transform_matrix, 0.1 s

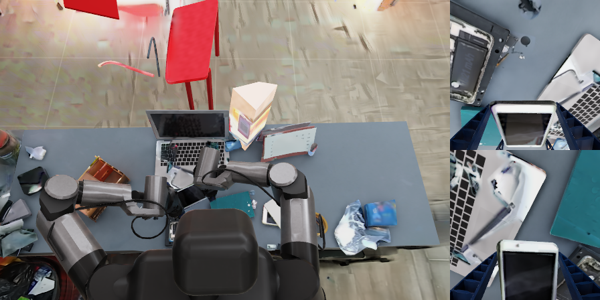R 374 25 98, 9 7 -99, -89 -45 -11, 79. L 319 124 113, 18 -10 -98, 88 47 11, 79. Camera 0 -45 1351, 39 -1 -92, -3 -100 0
right matrix: 0.455 -0.886 0.091 0.374 -0.890 -0.450 0.070 0.025 -0.021 -0.112 -0.993 0.098; gripper: 0.079
left matrix: -0.450 0.876 0.175 0.319 0.877 0.470 -0.099 0.124 -0.169 0.109 -0.980 0.113; gripper: 0.079

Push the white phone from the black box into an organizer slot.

right matrix: 0.454 -0.887 0.089 0.373 -0.891 -0.449 0.070 0.024 -0.022 -0.111 -0.994 0.098; gripper: 0.045
left matrix: -0.450 0.876 0.174 0.319 0.877 0.470 -0.098 0.123 -0.167 0.108 -0.980 0.113; gripper: 0.037
